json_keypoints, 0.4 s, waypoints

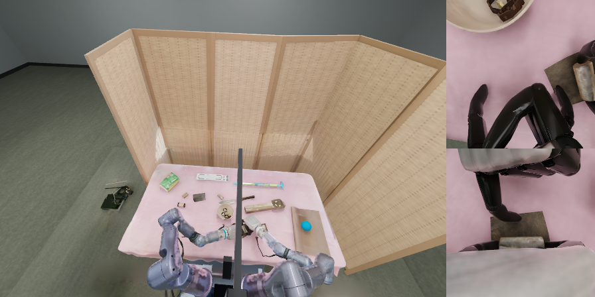R 333 -108 14, -24 46 -86, 88 48 1, 49, tips -11 90 121, -24 132 139, -28 80 91, -40 81 72, -56 80 65. L 304 -21 16, -1 10 -100, 15 -98 -10, 97, tips 38 69 132, 49 153 131, 42 81 77, 52 80 59, 66 80 48. Camera -103 27 1233, 69 4 -72, 8 -100 2
{"right": {"points": [361.9, -163.3, 117.2, 302.6, -125.2, 14.1, 363.3, -91.8, 14.8], "thumb": [-11.0, 90.1, 121.0], "index": [-23.5, 131.5, 139.0], "middle": [-28.5, 79.5, 90.5], "ring": [-39.8, 81.1, 72.2], "little": [-56.5, 79.7, 65.4]}, "left": {"points": [305.8, -32.6, 135.1, 313.1, -78.8, 10.0, 295.5, 36.6, 21.4], "thumb": [38.5, 68.7, 131.8], "index": [48.9, 153.4, 130.6], "middle": [41.8, 81.3, 76.5], "ring": [51.7, 80.1, 58.8], "little": [65.8, 80.4, 48.1]}}

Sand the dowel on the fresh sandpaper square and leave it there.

{"right": {"points": [363.4, -166.0, 116.1, 311.1, -122.7, 14.0, 354.4, -98.4, 14.3], "thumb": [-11.0, 89.9, 121.2], "index": [-23.5, 131.2, 138.9], "middle": [-28.5, 79.5, 90.6], "ring": [-39.8, 81.1, 72.1]}, "left": {"points": [305.8, -32.6, 135.2, 313.3, -81.6, 9.8, 295.1, 39.2, 21.6], "thumb": [38.4, 69.3, 131.5], "index": [49.1, 152.8, 130.7], "middle": [41.7, 81.3, 76.5]}}
